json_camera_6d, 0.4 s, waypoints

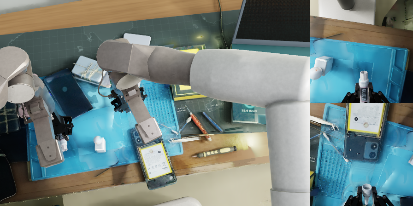R -63 10 963, 2 33 94, -91 40 -13, 18. L -238 90 934, 9 55 83, -95 31 -10, 15. Camera 969, 0 -32 -95
{"right": {"position": [-0.063, 0.010, 0.963], "rotation": [0.418, 0.854, -0.308, -0.908, 0.400, -0.125], "gripper": 0.018}, "left": {"position": [-0.238, 0.090, 0.934], "rotation": [0.313, 0.775, -0.549, -0.946, 0.308, -0.105], "gripper": 0.015}}

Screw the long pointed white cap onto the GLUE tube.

{"right": {"position": [-0.073, 0.005, 0.935], "rotation": [0.193, 0.980, 0.055, -0.965, 0.200, -0.172], "gripper": 0.000}, "left": {"position": [-0.221, 0.072, 0.922], "rotation": [0.586, 0.607, -0.536, -0.774, 0.616, -0.147], "gripper": 0.000}}
